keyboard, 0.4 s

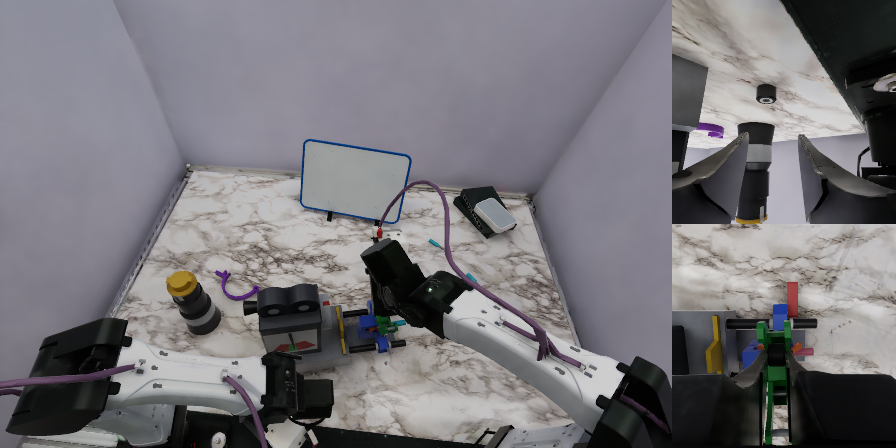R 115 664 341, -10 77 63, 99 -1 16, 15. L -161 746 185, -28 94 21, -62 -1 -79, 44. Camera 810, 2 78 63, 100 -3 0

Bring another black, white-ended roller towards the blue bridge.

R> a2 f8 x15 L> x1
